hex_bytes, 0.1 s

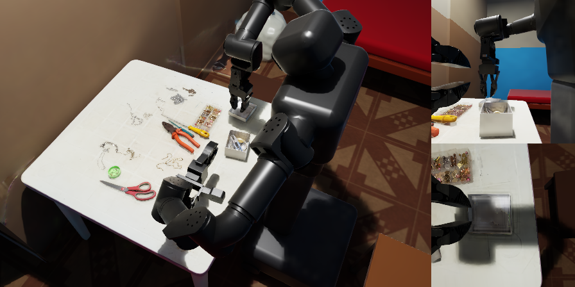R 99 1169 1006, 0 100 0, 85 0 -53, 24. L -7 1070 737, 46 0 89, 0 100 0, 25. Camera 1232, 0 82 57, 100 0 0

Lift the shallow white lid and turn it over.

800800800800800800B2B800800800800800800B7E
